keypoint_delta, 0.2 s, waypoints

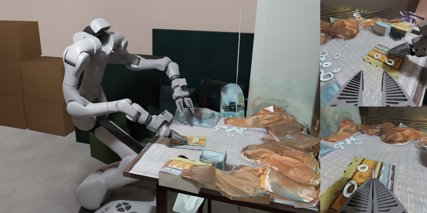R 141 829 1700, 83 56 8, 9 0 -100, 0. L 168 739 1904, 26 64 -72, -94 0 -34, 52. Camera 851, 0 34 94, 100 0 0

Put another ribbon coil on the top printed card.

R501500499499499499499499499 L500500500496500499504500502
